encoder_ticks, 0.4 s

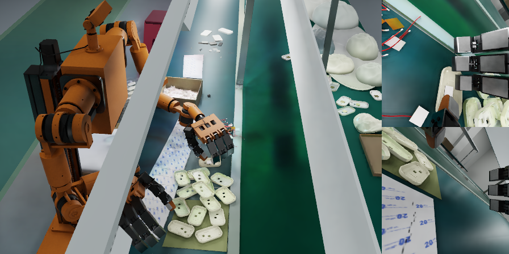R joints 94 -89 -130 -84 -110 117 122, 330 -432 100, 79 -1 -61, 29 89 35, 114, tips -129 -30 147, -226 -162 111, -204 -195 108, -177 -221 95. L joints -101 -81 -56 82 -118 -32 -60, 463 11 24, 10 9 -99, 96 -26 8, 23, tips -132 66 123, -122 95 120, -94 117 120, -72 142 110. Camera 548 -1558 1271, -9 82 -56, 99 11 0
3118,1034,572,1094,795,3384,3439,114,-129,-30,147,-226,-162,111,-204,-195,108,-177,-221,95,901,1127,1407,2978,707,1687,1368,23,-132,66,123,-122,95,120,-94,117,120,-72,142,110

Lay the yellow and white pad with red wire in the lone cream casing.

3118,1034,572,1094,795,3384,3439,114,-129,-30,147,-226,-162,111,-204,-195,108,-176,-221,95,956,1153,1418,3079,742,1800,1321,35,-132,63,126,-131,104,124,-106,129,124,-83,154,113
